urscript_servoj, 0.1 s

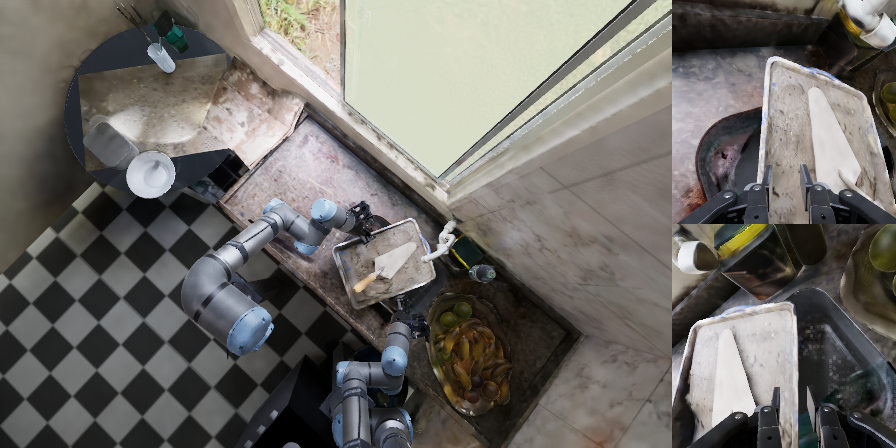R joints -50 -89 -149 2 73 68, 466 -195 111, 60 13 -79, -41 -80 -44, 30. L joints -85 -106 -120 -30 54 20, 567 69 115, 26 -56 -78, -41 -80 44, 30. Camera 381 89 1382, 10 9 -99, 66 -75 0
servoj([-0.8683, -1.5549, -2.5953, 0.0393, 1.2756, 1.1913]) # right
rq_move(168) # right
servoj([-1.4788, -1.8477, -2.0887, -0.5193, 0.9465, 0.3506]) # left
rq_move(167) # left

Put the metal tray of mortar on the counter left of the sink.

servoj([-0.8033, -1.5776, -2.6139, 0.0618, 1.2052, 1.2704]) # right
rq_move(167) # right
servoj([-1.4426, -1.8774, -2.0941, -0.5093, 0.9297, 0.4236]) # left
